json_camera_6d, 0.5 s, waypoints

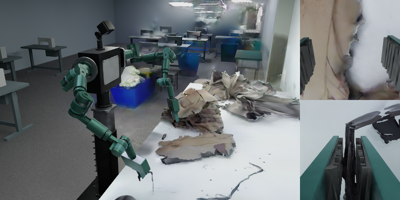R -46 421 1476, 26 75 60, 77 22 -61, 11. L 199 146 2029, 20 96 19, -22 -15 97, 56. Camera 1015, 0 -94 -34
{"right": {"position": [-0.046, 0.421, 1.476], "rotation": [0.587, -0.620, 0.520, 0.765, 0.215, -0.607], "gripper": 0.011}, "left": {"position": [0.199, 0.146, 2.029], "rotation": [-0.955, 0.236, -0.178, -0.217, -0.147, 0.965], "gripper": 0.056}}

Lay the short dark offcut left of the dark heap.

{"right": {"position": [-0.045, 0.443, 1.484], "rotation": [0.588, -0.613, 0.527, 0.766, 0.213, -0.607], "gripper": 0.000}, "left": {"position": [0.209, 0.171, 2.044], "rotation": [-0.971, 0.228, -0.074, -0.109, -0.144, 0.983], "gripper": 0.055}}
